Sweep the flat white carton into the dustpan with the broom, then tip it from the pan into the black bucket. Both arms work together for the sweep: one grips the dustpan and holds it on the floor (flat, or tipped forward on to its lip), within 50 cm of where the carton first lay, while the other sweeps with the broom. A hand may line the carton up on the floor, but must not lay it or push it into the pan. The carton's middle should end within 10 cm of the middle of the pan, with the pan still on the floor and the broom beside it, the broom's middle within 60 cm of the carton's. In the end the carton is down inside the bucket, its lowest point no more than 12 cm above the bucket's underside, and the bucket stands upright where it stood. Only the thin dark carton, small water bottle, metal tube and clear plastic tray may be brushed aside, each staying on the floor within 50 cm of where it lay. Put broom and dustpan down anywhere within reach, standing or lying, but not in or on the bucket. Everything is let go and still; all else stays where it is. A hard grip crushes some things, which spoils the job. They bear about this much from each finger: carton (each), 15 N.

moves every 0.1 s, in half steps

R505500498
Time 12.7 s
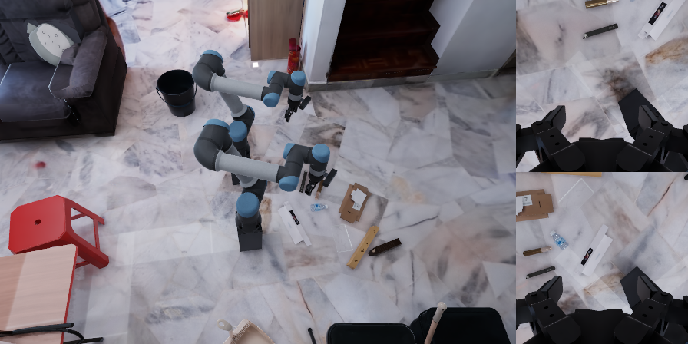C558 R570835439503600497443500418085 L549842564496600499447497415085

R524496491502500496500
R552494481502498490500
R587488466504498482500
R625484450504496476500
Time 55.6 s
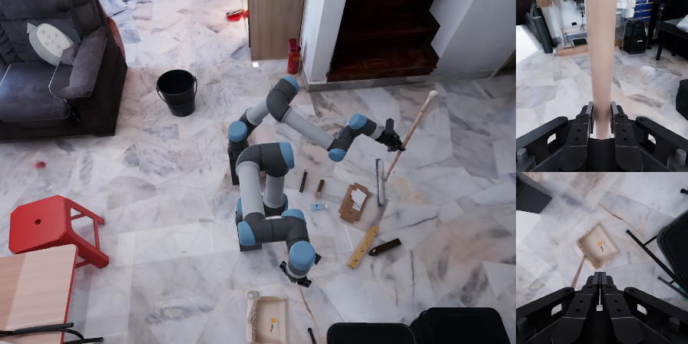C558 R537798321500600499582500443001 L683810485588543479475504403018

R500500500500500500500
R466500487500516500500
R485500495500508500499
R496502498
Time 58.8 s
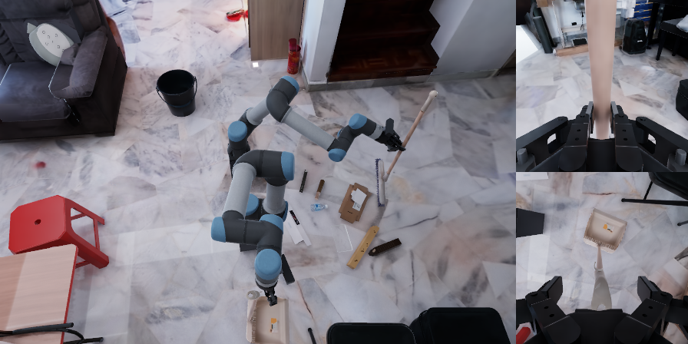C558 R508791311500600500534500406085 L683810485588543479475504403018

R476496490500514500500
R478496490500514500500
R480496491500512500500
R480496491501512498500
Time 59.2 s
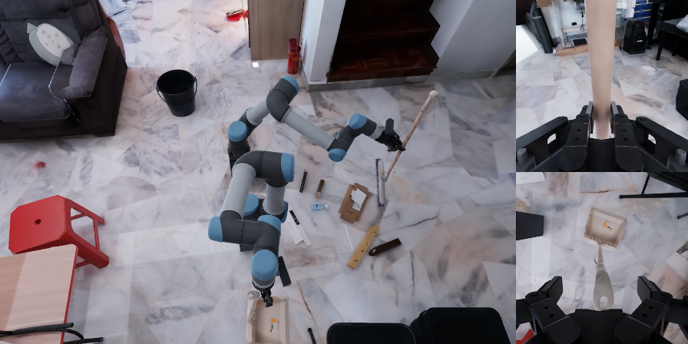C558 R506790310499600500529500404085 L683810485588543479475504403018

R482496492501510498500
R482498492501510498500
R484498493502508501500
R486498492502508501500
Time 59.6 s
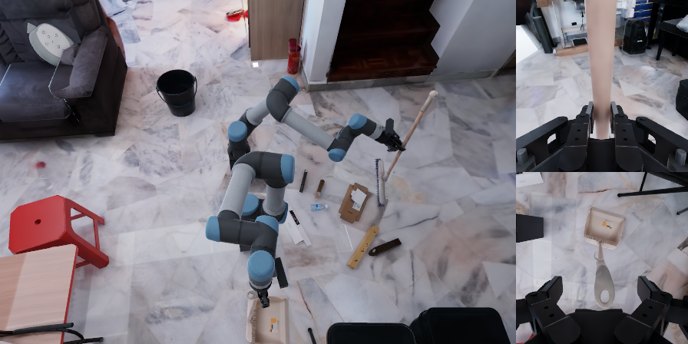C558 R503789310500600500525500403085 L683810485588543479475504403018

R488498493502508501500
R488498493500506500500
R490500493
R489500495500506500500
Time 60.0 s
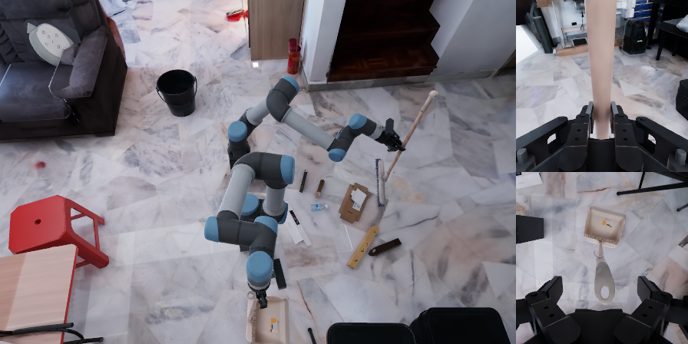C558 R502789309500600500522500402085 L683810485588543479475504403018

R490500493
R492500494
R492498494500506500500
R492498494
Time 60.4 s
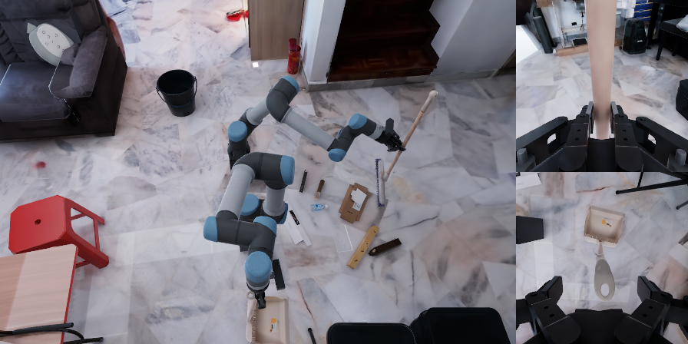C558 R501789309500600500521500402085 L683810485588543479475504403018

R492500494
R492500494500506500500
R490500493
R492500494
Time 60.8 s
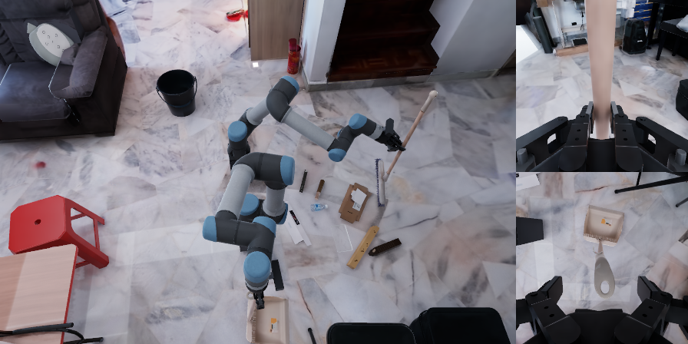C558 R500789309500600500518500402085 L683810485588543479475504403018

R492500494
R493500495
R495500496
R497502497
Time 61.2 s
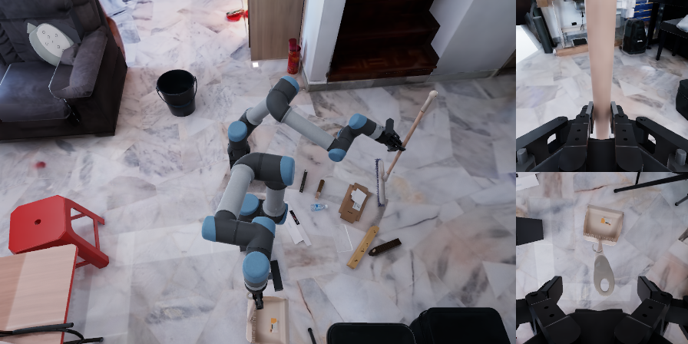C558 R500789308500600500517500402085 L683810485588543479475504403018

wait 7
R503524499
R507580499
R512638503500498500500
R514654508
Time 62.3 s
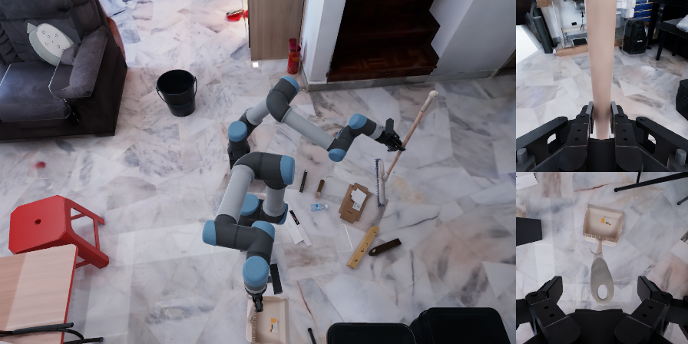C558 R500797307500600500517500402085 L683810485588543479475504403018

R511624509
R509584510
R506546507
R504522506
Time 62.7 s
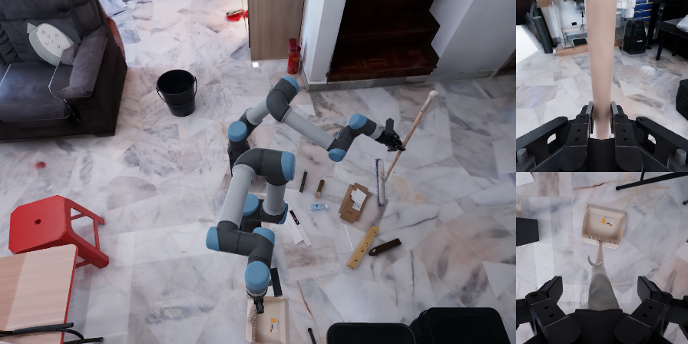C558 R501809308500600500518500402085 L683810485588543479475504403018

R505510504
R505504504
R503500503
hold
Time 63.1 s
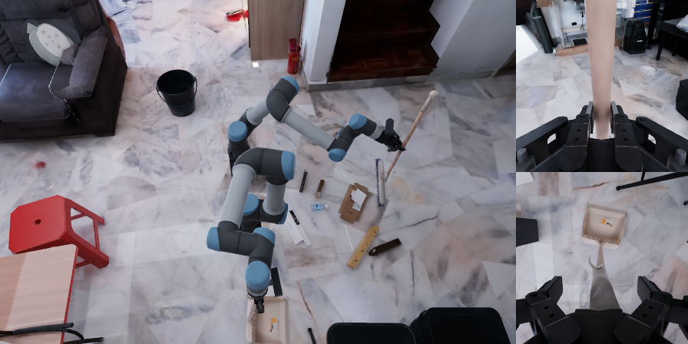C558 R501810309500600500518500402085 L683810485588543479475504403018

hold
hold
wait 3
R501500498501498498460
R501500498500498500460
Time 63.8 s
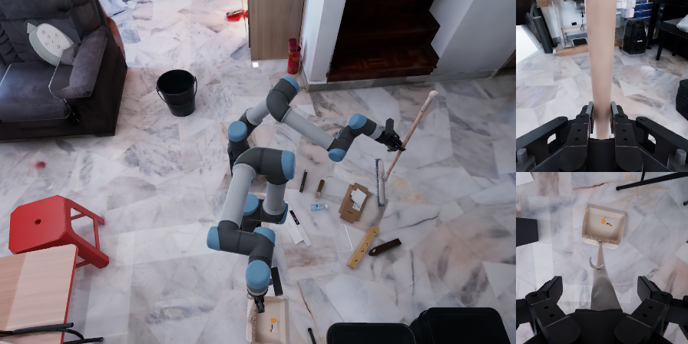C558 R501810309500600500518500402085 L683810485588543479475504403018

R501500498500500500460
hold
R498502499502500501460
R498502499502500501460
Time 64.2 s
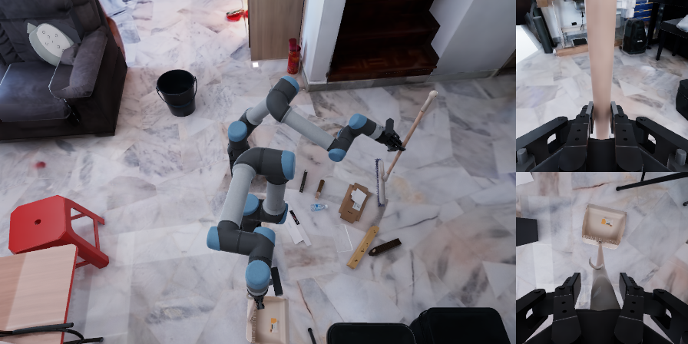C558 R501809309500600500519500402045 L683810485588543479475504403018

R500502500502500501460
R500500500500500500460
R500500500500500500467
R500500500500500500478
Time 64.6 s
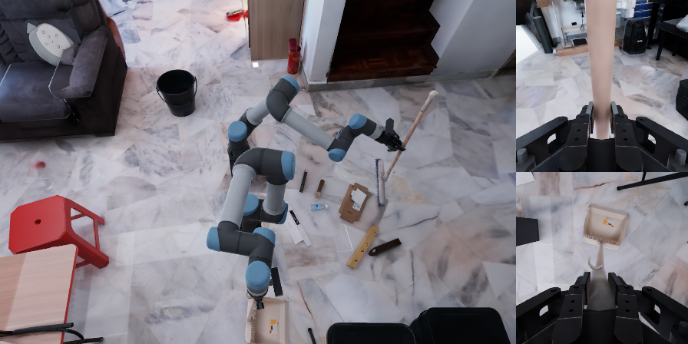C558 R501810309500600500519500402023 L683810485588543479475504403018

R500500500500500500478
R500500500500500500478
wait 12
R503490503500496500490
R508478508500492500490
R510468511500490500490
R511462514500488500490
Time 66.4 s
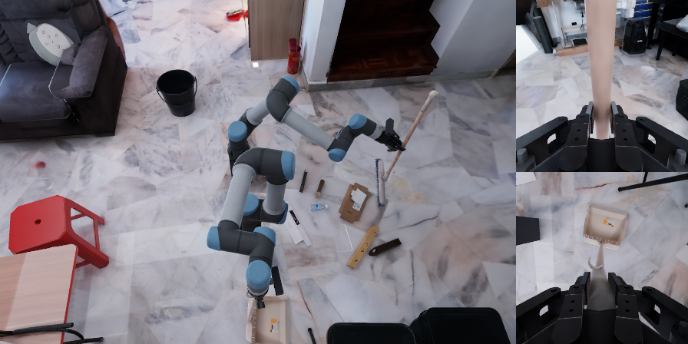C558 R502808309500600501521501402023 L683810485588543479475504403018

R515462520498482499490
R518462523498478499490
R522464529498472499490
R525466533498470499490
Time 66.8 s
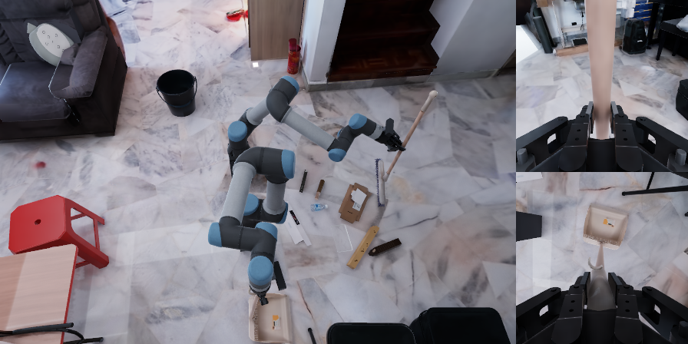C558 R504804312500600501529501404023 L683810485588543479475504403018

R527466534498468499490
R526468535500468500490
R521474527500476500490
R514480519500484500490
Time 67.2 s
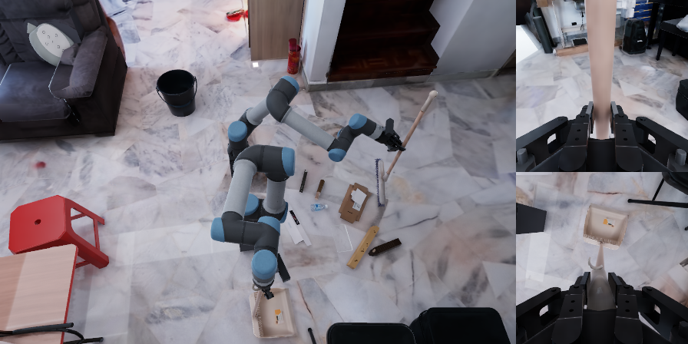C558 R506801315500600501540501408023 L683810485588543479475504403018

R508486512498490499490
R504490506
R502492505
R501494503
